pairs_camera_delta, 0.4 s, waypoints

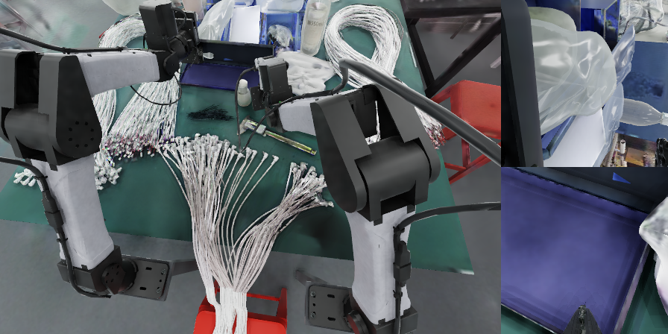R 40 -245 643, -16 -54 83, 97 -23 3, 0. L -161 -402 611, 20 -72 66, 0 -67 -74, 80. Camera 522, -6 -39 -92

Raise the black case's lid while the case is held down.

R: position x=+2 y=+2 z=-4 rotation rx=-0.6 ry=+0.4 rz=-0.1 | L: position x=-2 y=+7 z=-5 rotation rx=+0.2 ry=+0.1 rz=-0.1 grip=-1
